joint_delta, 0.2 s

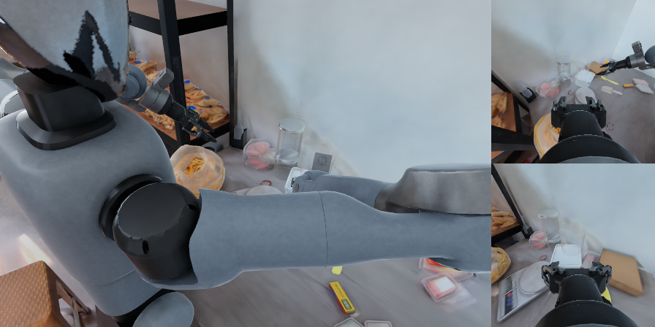R joints -137 -42 77 111 105 3 28, 577 -109 146, 70 36 -61, 44 -90 -1, 102. L joints 131 -6 -98 -134 -90 40 -6, 430 206 264, 61 -43 -66, -57 -82 0, 63. Camera -121 -455 787, 59 55 -60, 69 -72 1

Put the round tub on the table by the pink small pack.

R447515483465388621442501 L500500500500500500500498
